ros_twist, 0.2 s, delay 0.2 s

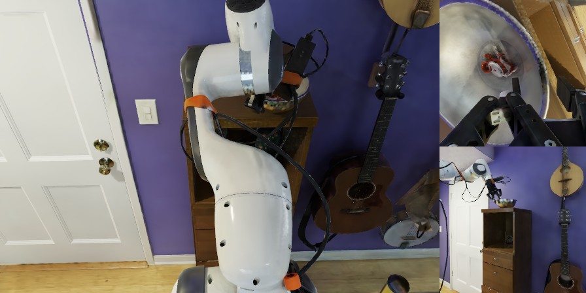R 552 -91 660, 40 -19 -90, -81 39 -44, 46. Camera -207 2 1199, 74 2 -68, 3 -100 0

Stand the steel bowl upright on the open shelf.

twist: {linear: {x: 0.000, y: 0.000, z: 0.000}, angular: {x: 0.00, y: 0.00, z: 0.00}}
gripper: {position: 0.006}
